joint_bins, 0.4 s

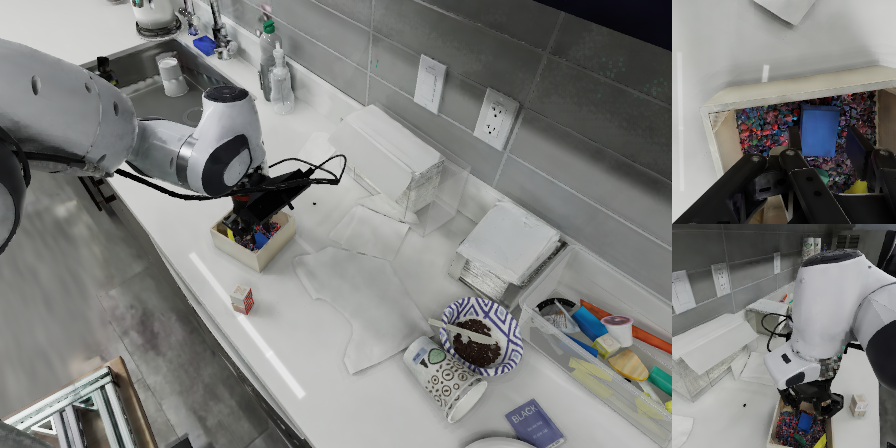R joints 35 11 -4 -128 0 140 -72, 466 276 47, 0 -2 -100, -97 -23 0, 39. Camera 268 -296 769, 37 53 -76, 82 -57 0

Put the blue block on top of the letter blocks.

128 131 128 128 128 131 128 113
